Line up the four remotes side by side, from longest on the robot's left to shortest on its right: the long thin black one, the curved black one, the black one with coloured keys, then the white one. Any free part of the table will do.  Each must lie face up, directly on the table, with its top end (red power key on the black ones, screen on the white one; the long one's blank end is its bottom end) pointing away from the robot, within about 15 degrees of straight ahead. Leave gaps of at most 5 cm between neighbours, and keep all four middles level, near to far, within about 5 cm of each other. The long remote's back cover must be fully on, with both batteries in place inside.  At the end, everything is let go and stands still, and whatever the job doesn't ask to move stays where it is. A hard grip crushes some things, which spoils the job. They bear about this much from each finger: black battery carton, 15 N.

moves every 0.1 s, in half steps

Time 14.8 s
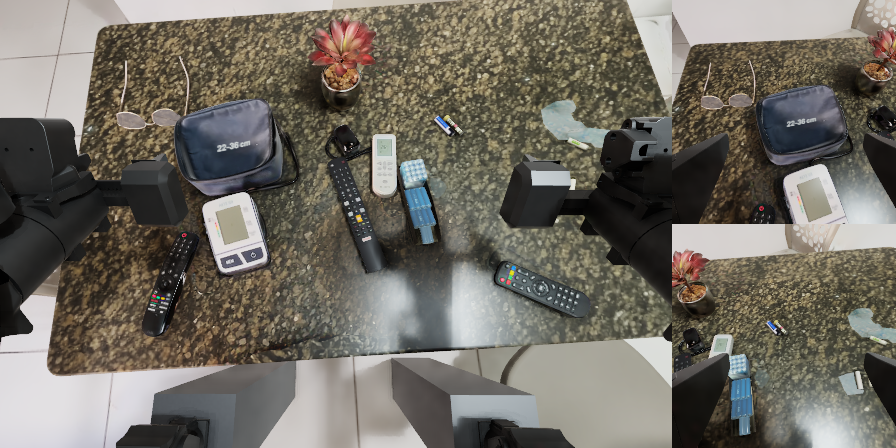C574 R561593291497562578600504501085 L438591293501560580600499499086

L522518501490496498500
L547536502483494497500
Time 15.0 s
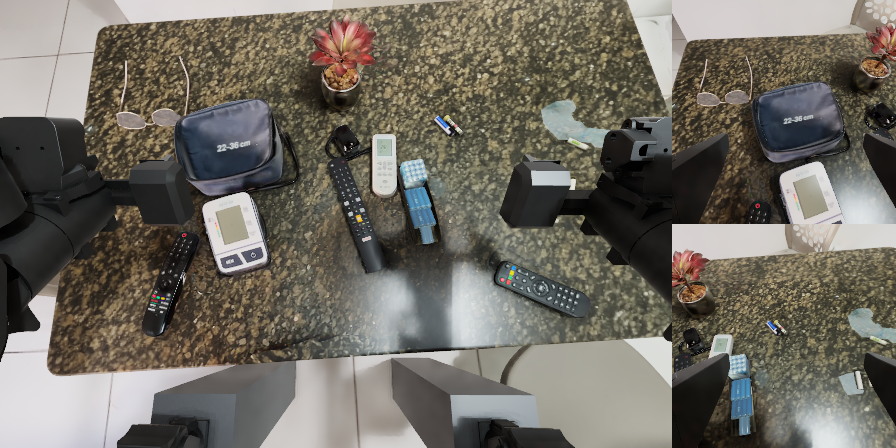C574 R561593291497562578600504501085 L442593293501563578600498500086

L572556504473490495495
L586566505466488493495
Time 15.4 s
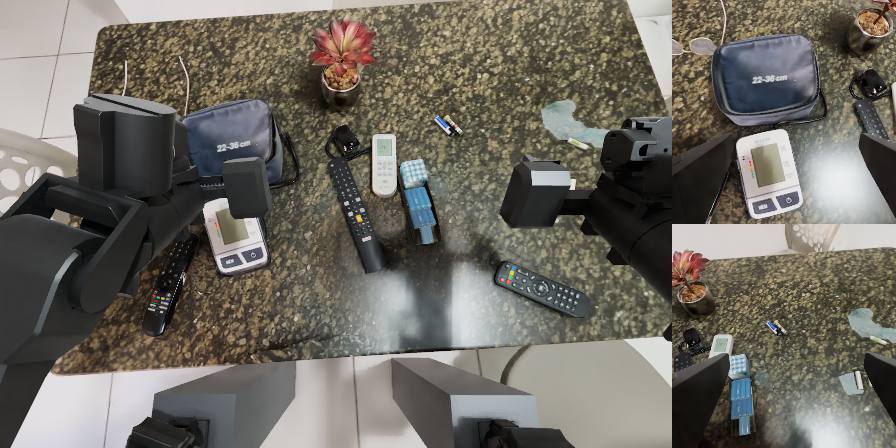C574 R561593291497562578600504501085 L459607294498579561600496509081

L597572504464486494494
L595572505463486495494
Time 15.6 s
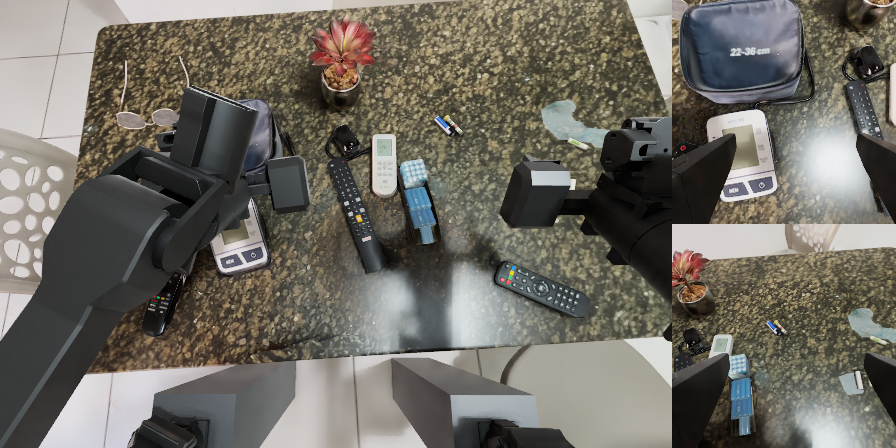C574 R561593291497562578600504501085 L467613294497585553599496513077

L597570504462486493494
L597570504464486493500
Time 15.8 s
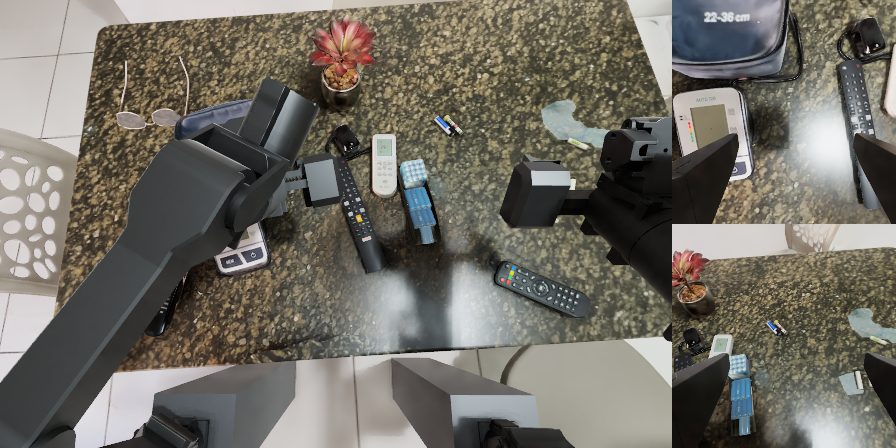C574 R561593291497562578600504501085 L478622295495592538598497520071

L597570504464486493494
L597570504464486494500
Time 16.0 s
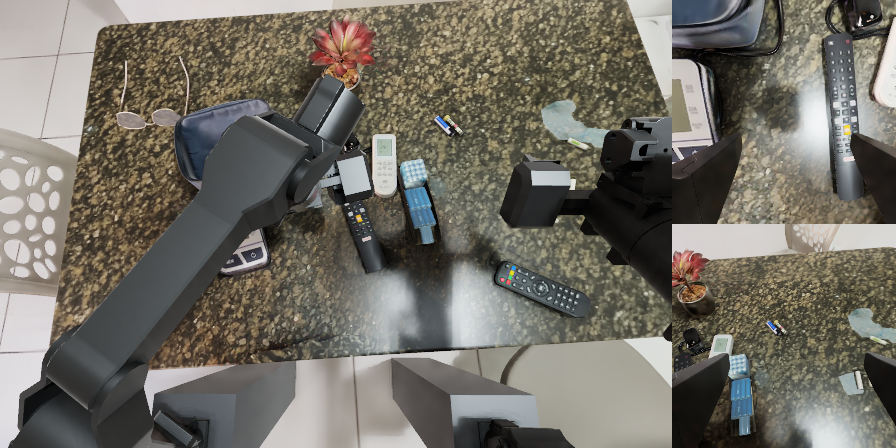C574 R561593291497562578600504501085 L488629295496597525597497525068

L595568505464488494495
L594566503464488494500
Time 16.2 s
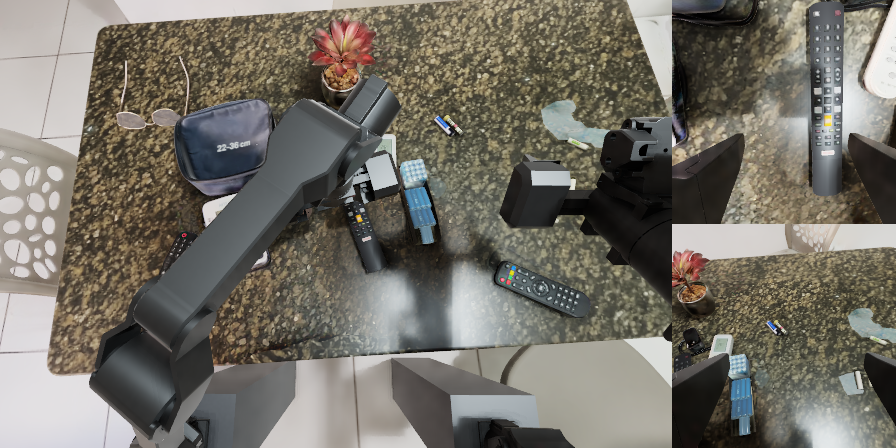C574 R561593291497562578600504501085 L495635296496599516596499529066

L576552503478490490500
L559540504491492484500
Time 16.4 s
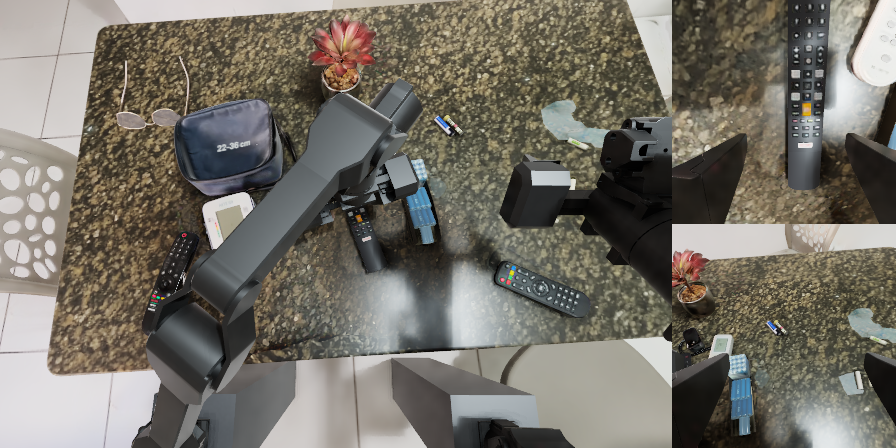C574 R561593291497562578600504501085 L505642295500600506594498533063

L530520504499496489500
L508506503
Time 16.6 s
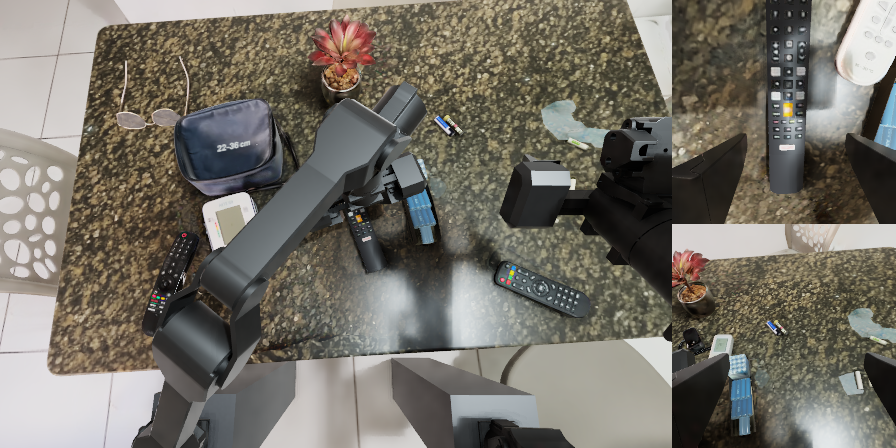C574 R561593291497562578600504501085 L507644296503600505594495534063

hold
hold
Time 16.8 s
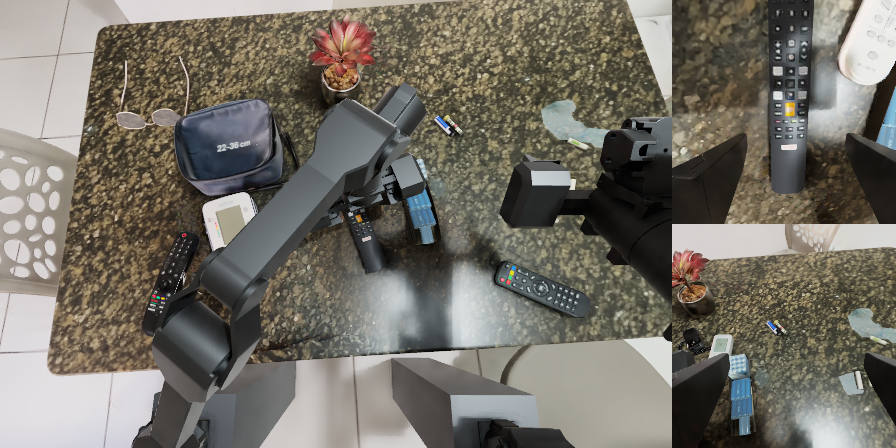C574 R561593291497562578600504501085 L507644296503600506594495534063

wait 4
L503526501496500502500
L503554503494500505500
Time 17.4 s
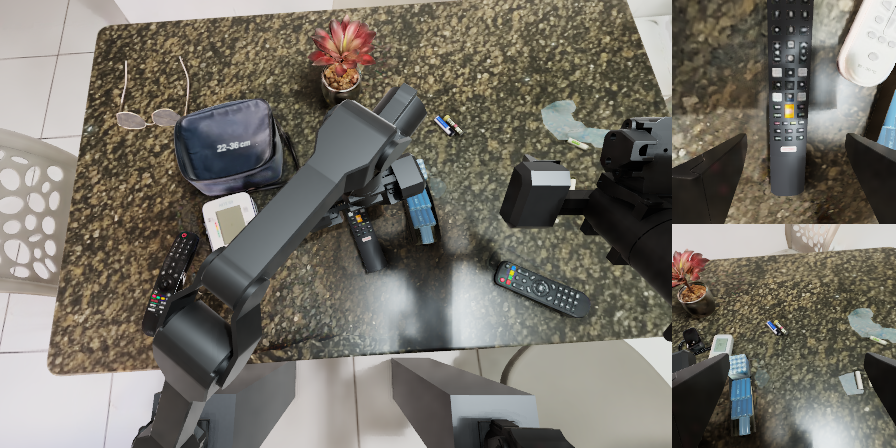C574 R561593291497562578600504501085 L507646296502600505594496534063

L503566501494500505500
L500564500494500505500
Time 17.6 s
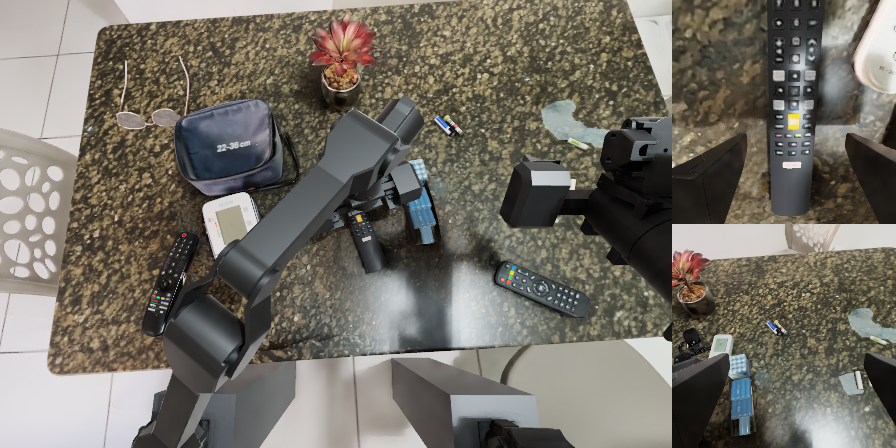C574 R561593291497562578600504501085 L507653296500600502594499534063

L501550502495500504500
L500542500
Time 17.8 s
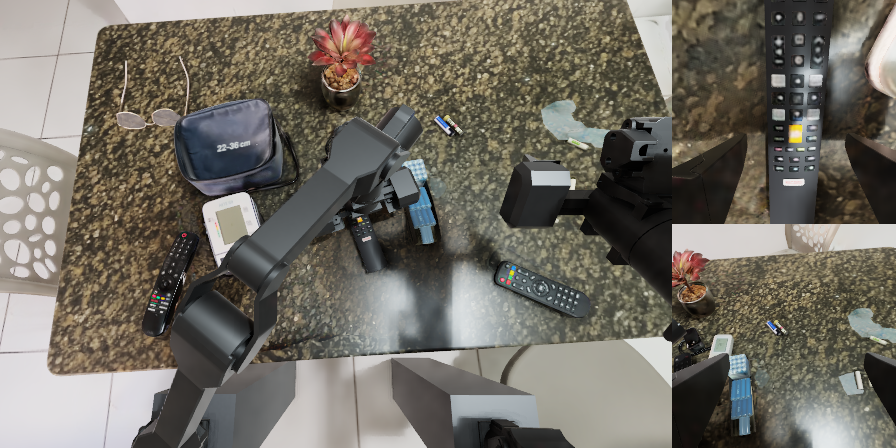C574 R561593291497562578600504501085 L507658296499600501594501534063

L500530500
L500526500
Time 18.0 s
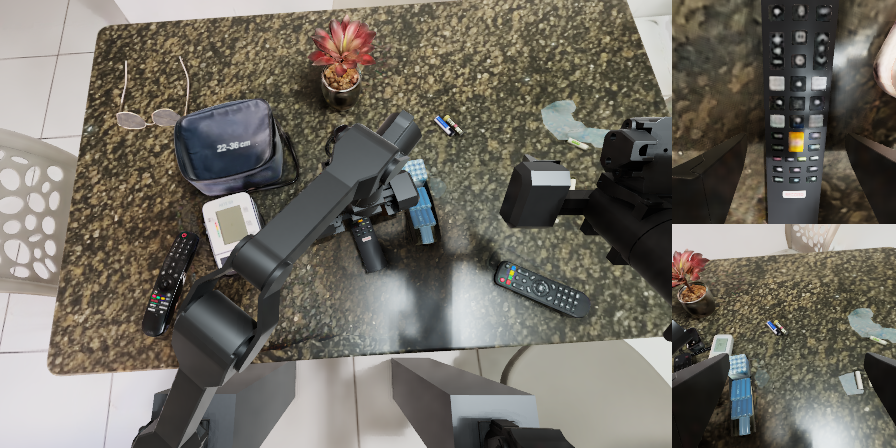C574 R561593291497562578600504501085 L508661296499600501594501534063

L498514501498500501476
L499508498498500501476
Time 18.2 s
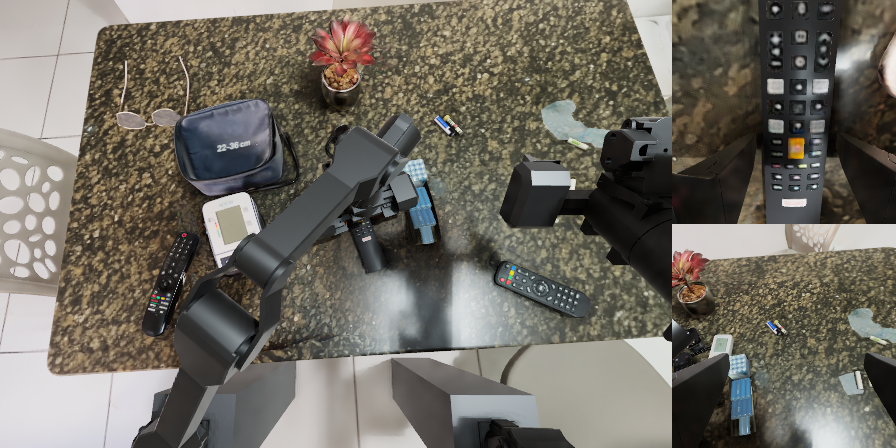C574 R561593291497562578600504501085 L508662296499600501594501534044

L498504501500500500470
L497504499500500500484
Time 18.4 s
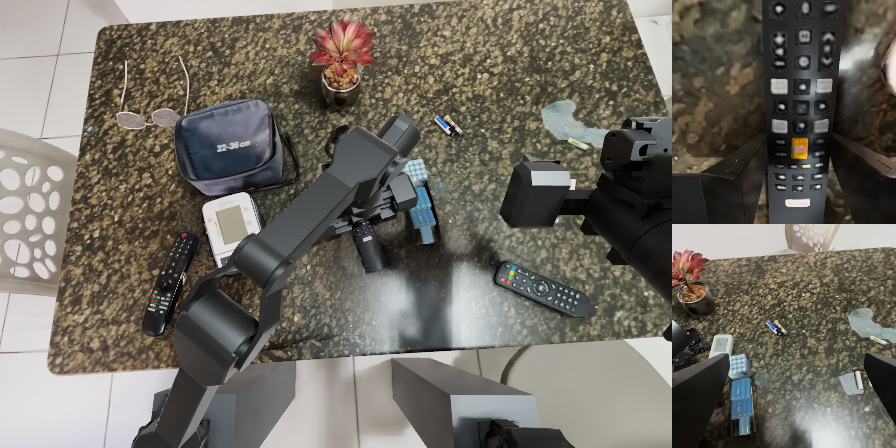C574 R561593291497562578600504501085 L507662296499600501594501534036

L497504499498500501485
L499504498498500501487
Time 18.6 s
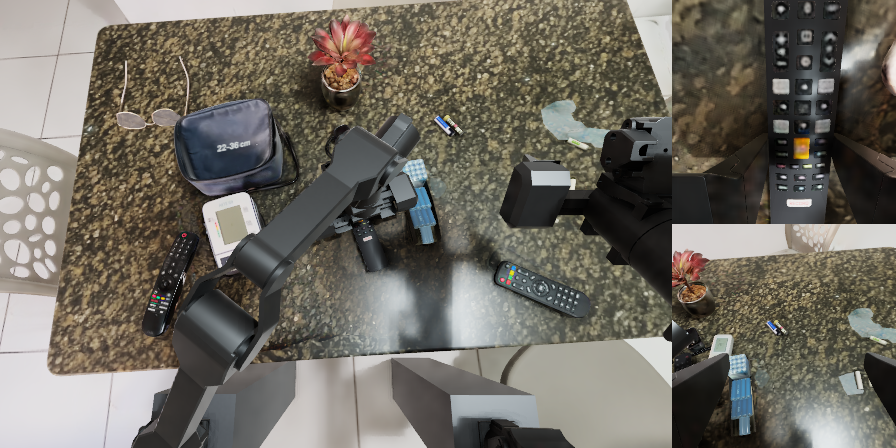C574 R561593291497562578600504501085 L507662296499600500594501534034

L500474500500500500487
L497448499500500500487
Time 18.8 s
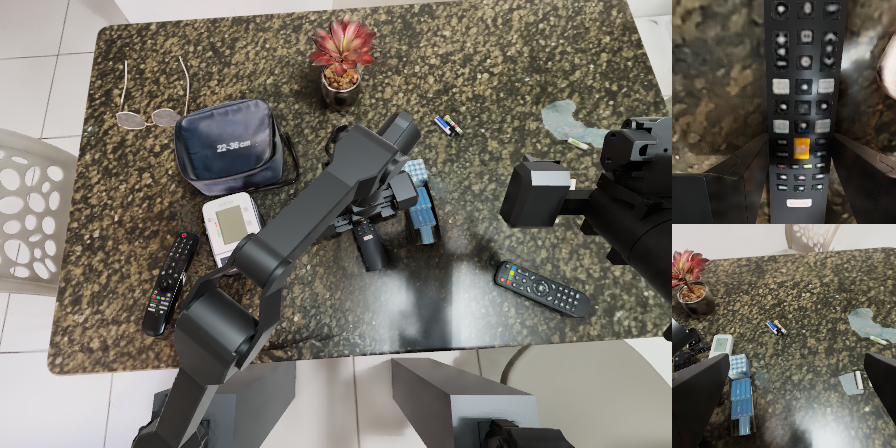C574 R561593291497562578600504501085 L507659296499600500594501534034

L500434500502500499490
L500436500505500496490
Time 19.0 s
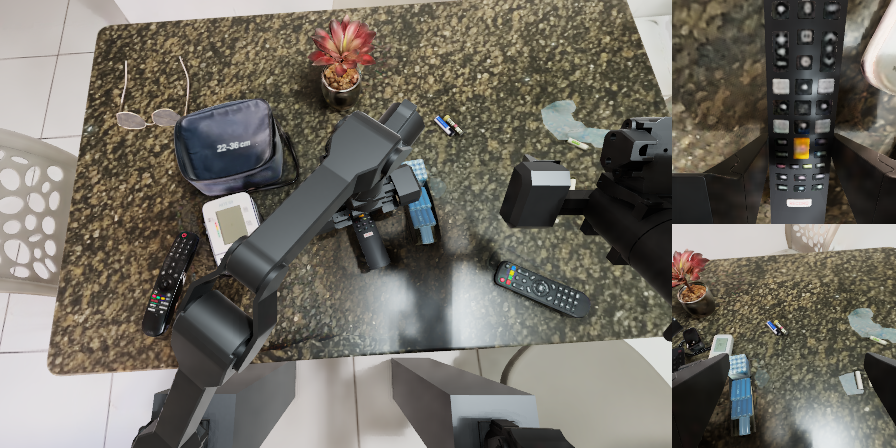C574 R561593291497562578600504501085 L507653296499600501594501534034

L500464500
L500488500
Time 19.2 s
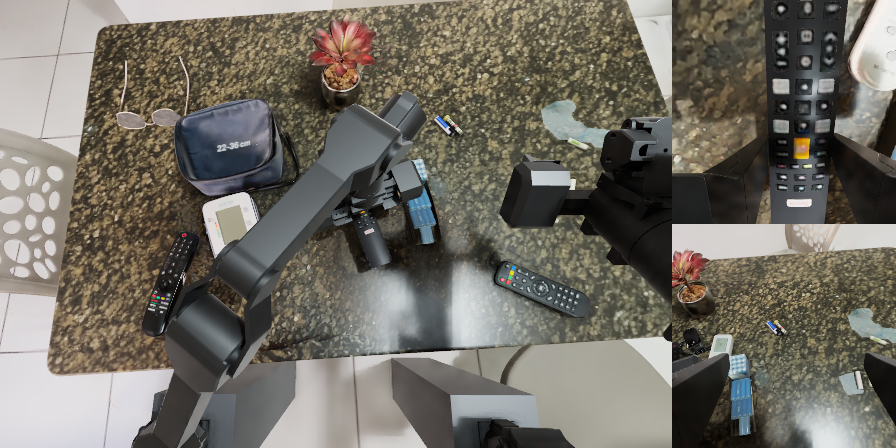C574 R561593291497562578600504501085 L507649296500600502594499534034

hold
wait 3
R483520516494500501500 L484498479498506501490
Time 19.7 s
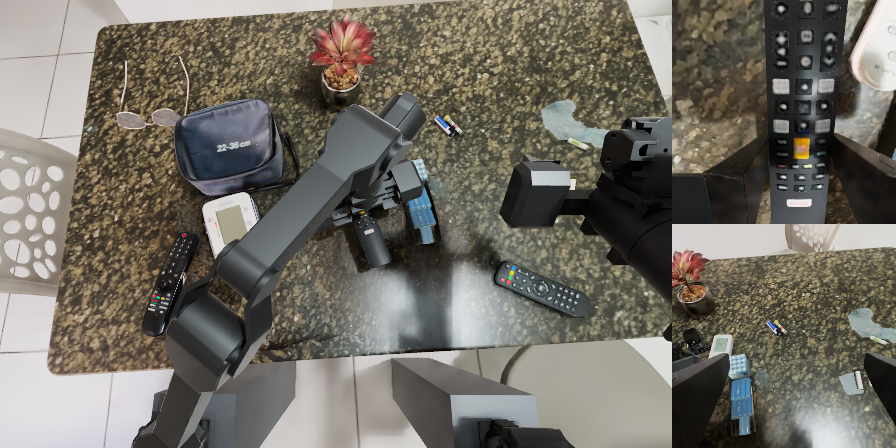C574 R561593291497562578600504501085 L507650296500600502594499534034

R467540533487500500500 L468494455499514503490
R449562552478502499493 L448496429499522503490
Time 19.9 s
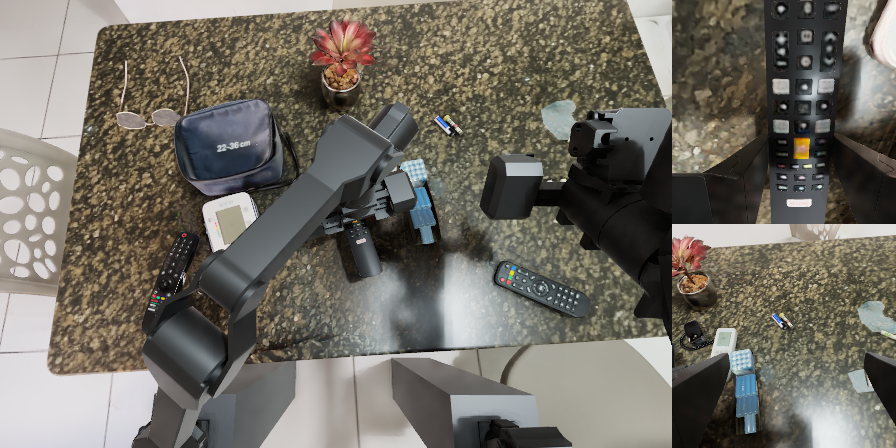C574 R556599295496567574600503502083 L503649290499600501596500528034

R439570563473502499493 L439494416501528502490
R432578568471502500493 L433500406498528501490
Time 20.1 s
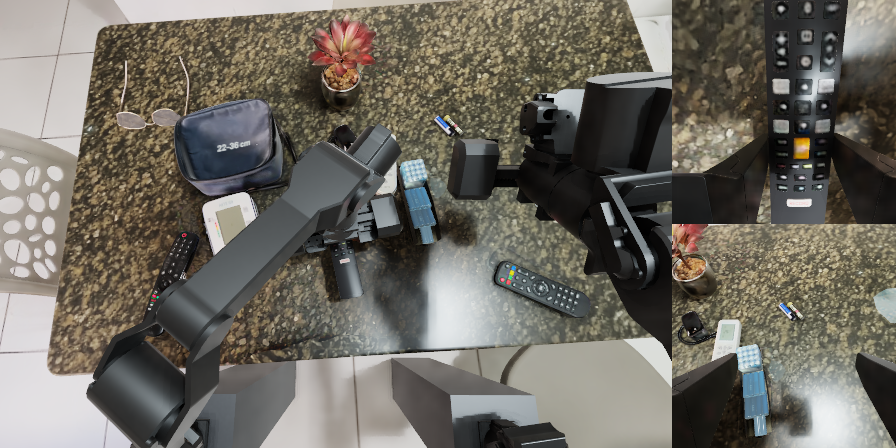C574 R550606302497574567600503501076 L497648281499600501598500519034

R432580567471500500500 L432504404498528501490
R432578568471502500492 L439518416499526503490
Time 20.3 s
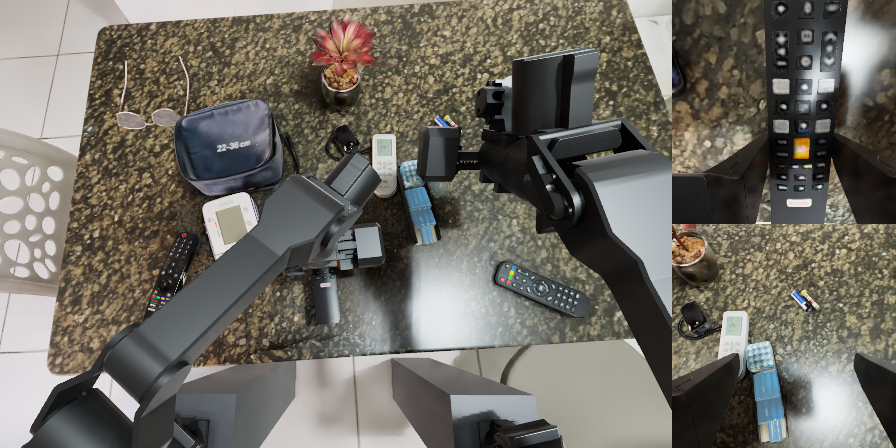C574 R543615308497581559600503500072 L490648272499600501600501509034

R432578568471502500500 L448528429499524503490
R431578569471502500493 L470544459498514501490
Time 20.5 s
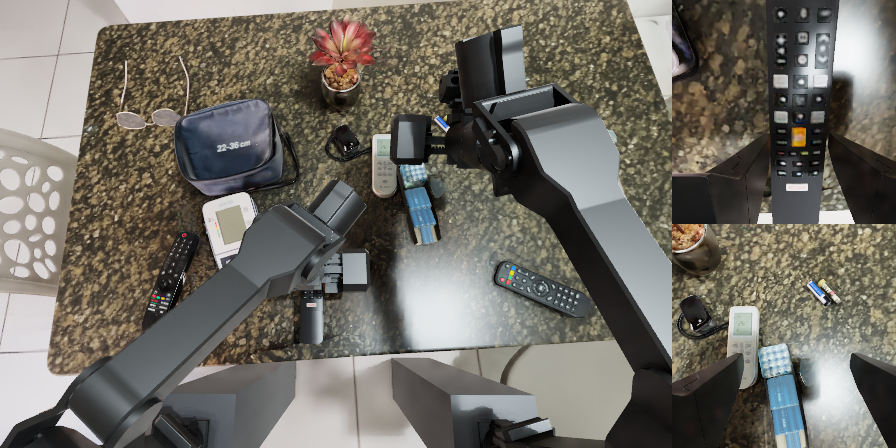C574 R536623315498587550600503499067 L486651266499600500600501501022

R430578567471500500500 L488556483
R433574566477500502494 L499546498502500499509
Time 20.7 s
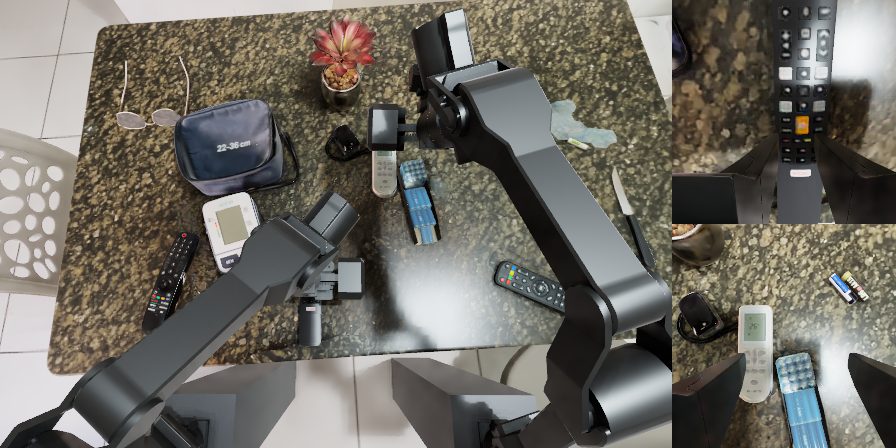C574 R529631322499591541600502499064 L485657265499600500600501500022

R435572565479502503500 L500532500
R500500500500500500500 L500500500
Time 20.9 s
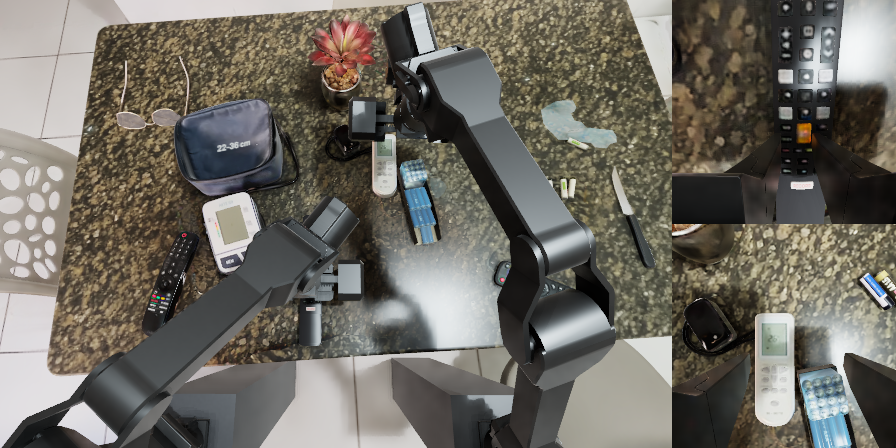C574 R524637326498593536600503498059 L485659265499600501600501500020

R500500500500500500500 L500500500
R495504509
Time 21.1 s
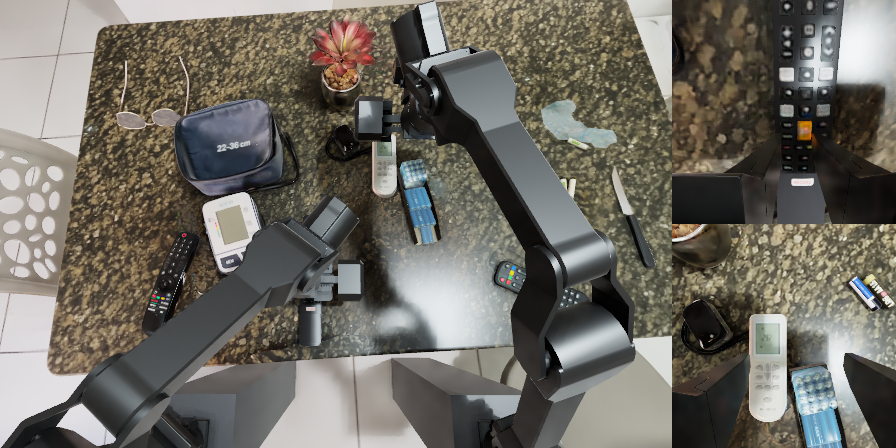C574 R526635326498593537600503498059 L485658264499600501600501500020

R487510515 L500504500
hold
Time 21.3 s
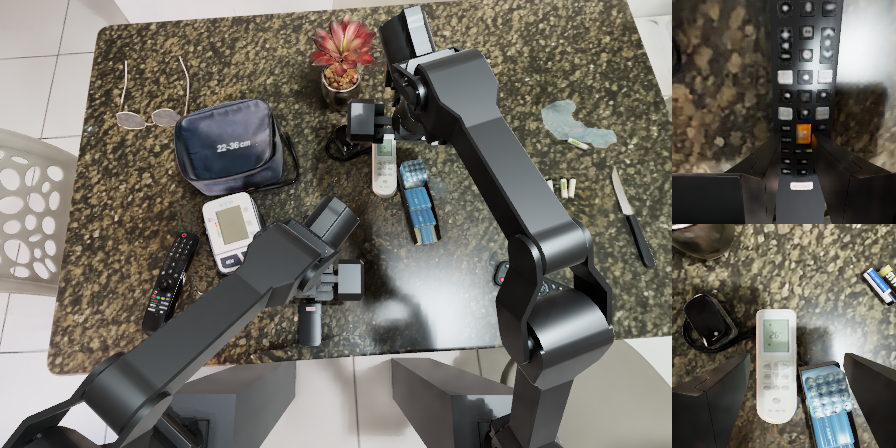C574 R524637326498594535600503498059 L485659265499600501600501500020

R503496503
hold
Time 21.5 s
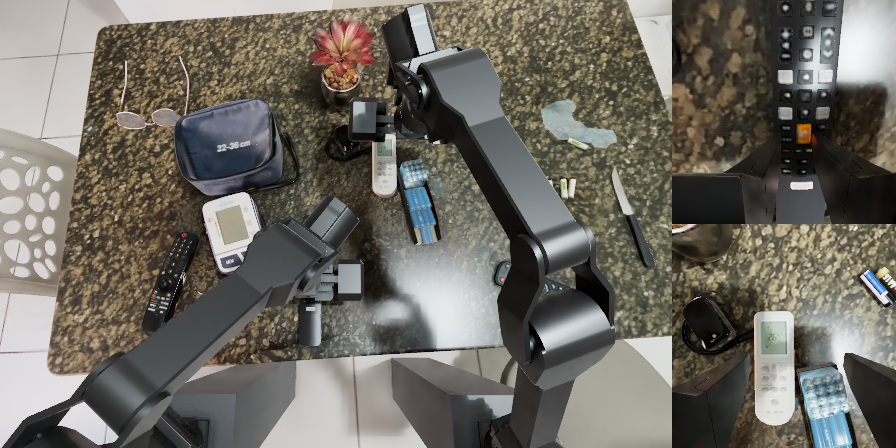C574 R524637327498593535600503498059 L485659265499600501600501500020

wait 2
R482514513499498503500 L500470500500502500505
R462528526501496506500 L500440500500504500505
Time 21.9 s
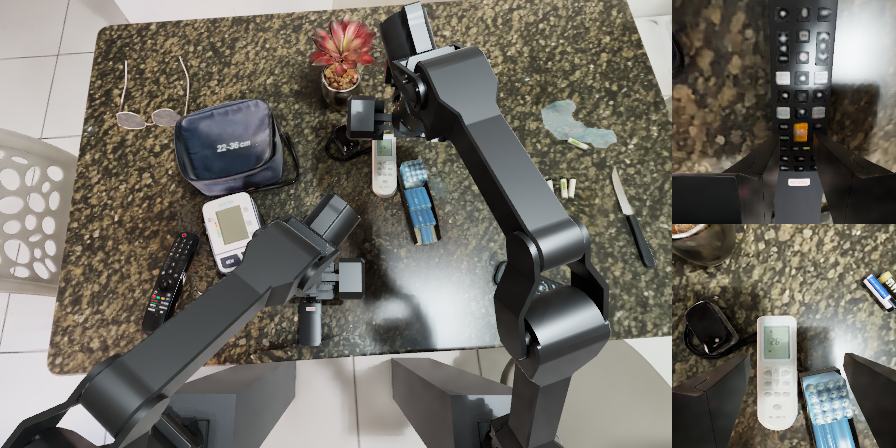C574 R523638329497593536600504499059 L485655265499600501600501500023

R467548519495498504500 L473416499500510500513
R483560510491500500500 L448408497500512500510
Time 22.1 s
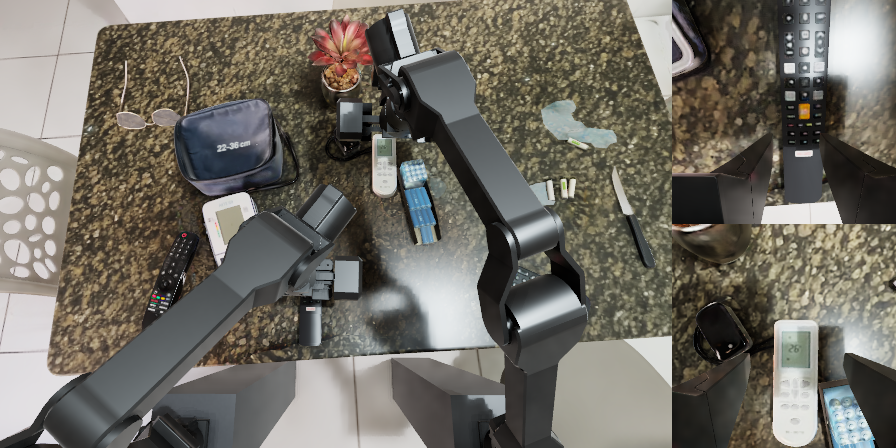C574 R519642330495594535600506500059 L484649264499600501600501498030

R495566502488500497500 L411438497500512500512
R500566500489500496500 L388472496500510500506
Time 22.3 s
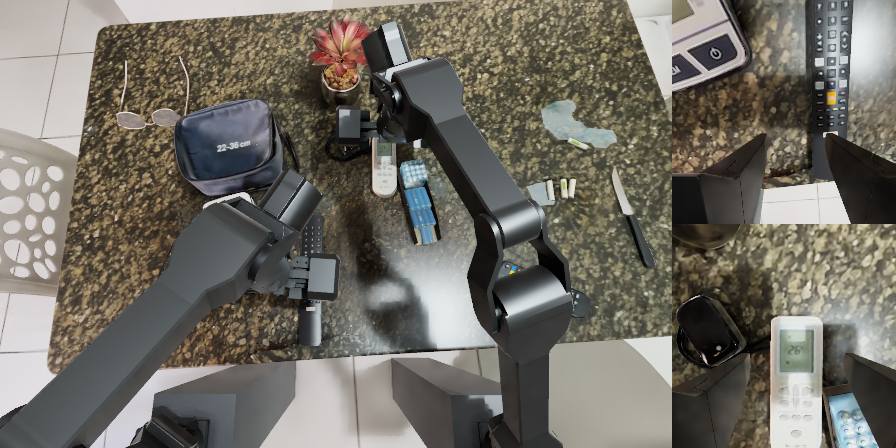C574 R519650330497595530600504499059 L472641264500600501600500493039

R500558500490500498500 L376498498499510503512
R500552500492500497500 L376500498501510502507
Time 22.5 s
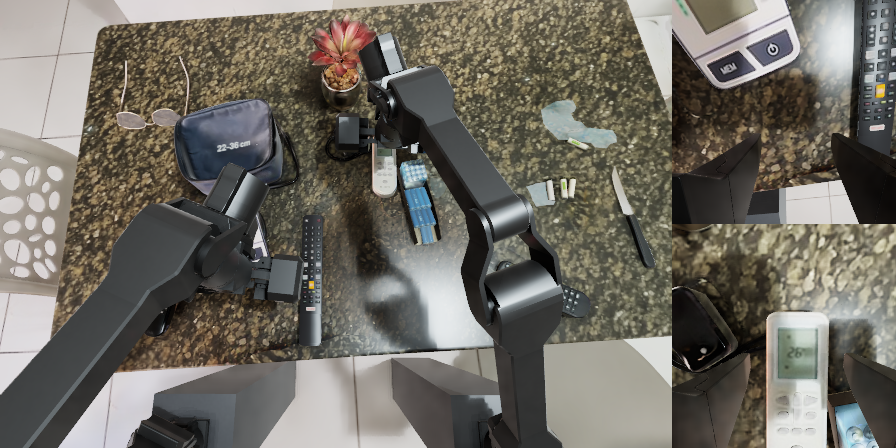C574 R519656330498596527600503499059 L460640264500600500599500489047

R498540501493500499500 L375502496500510500511
R500530500495500498500 L373500497500510500506
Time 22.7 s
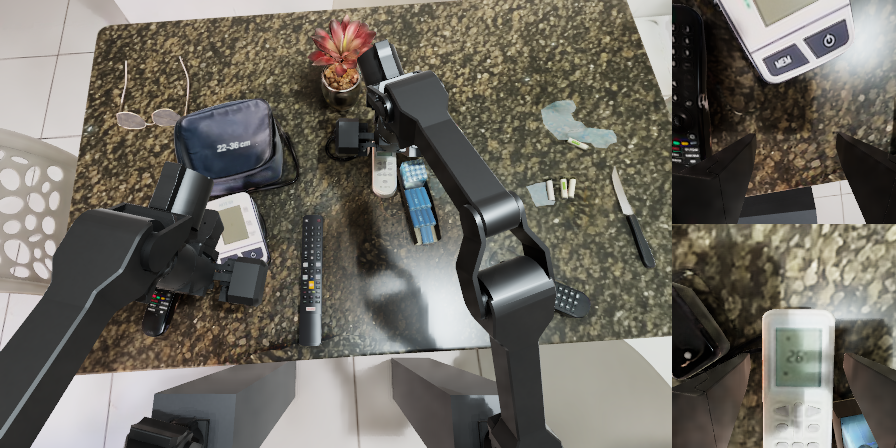C574 R519659330498597525600502499059 L447640264500600501599500486054

R498516501497500499485 L378500497498510501511
R498508501500500500485 L379500496498508501507
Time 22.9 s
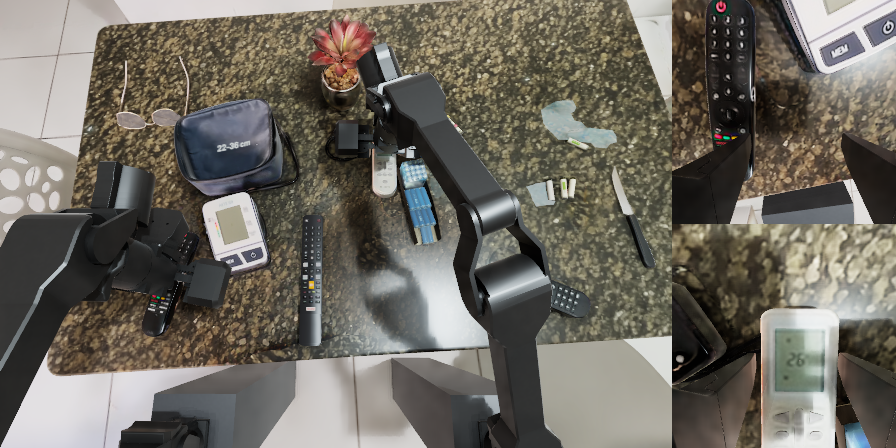C574 R519661330498597524600502499046 L435640264500600500599500483060

R496504500500500500475 L403500496500508500508
R495504498500500500485 L424500497501506502500
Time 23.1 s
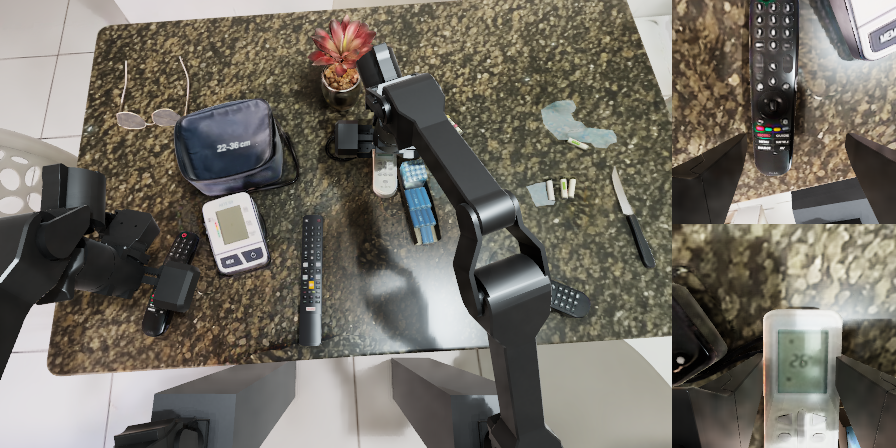C574 R519661330498597525600502499039 L426640263500600500598500480064

R497502499500500500487 L462500500
R497504499500500500489 L487500500
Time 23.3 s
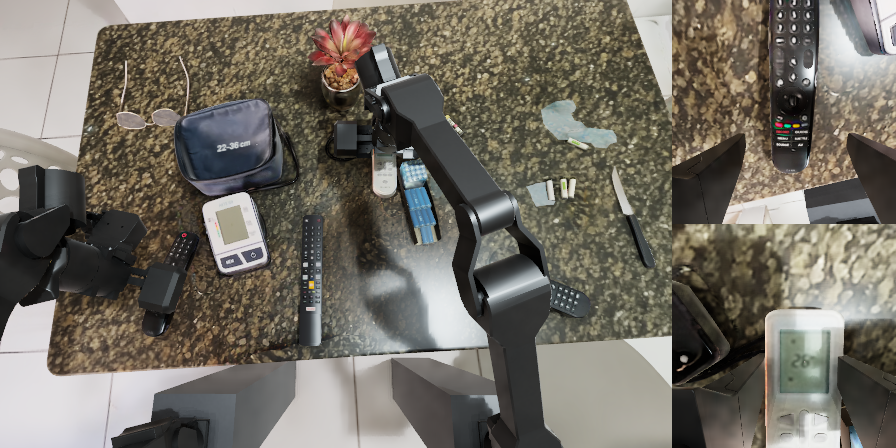C574 R519661330498597525600502499038 L423640263500600501598500479065

R500470500505502502489
R500438500510502502489
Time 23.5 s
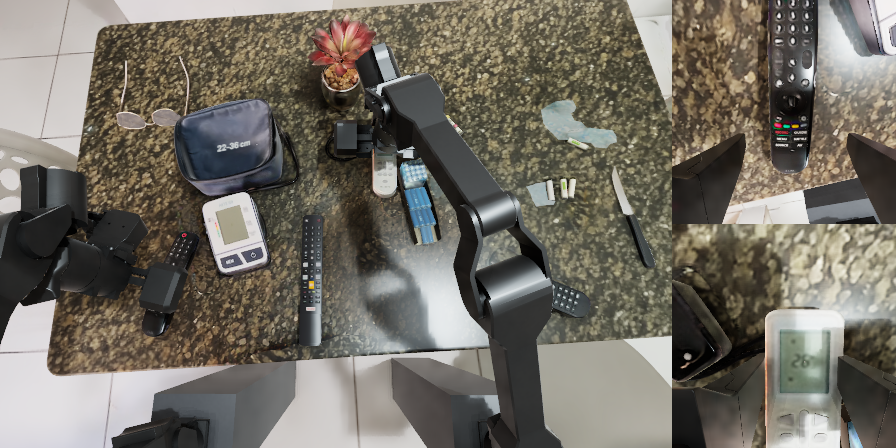C574 R518658330498596526600503499038 L423640263500600501598500479065

R500422500513500505490
R500424500513500505490
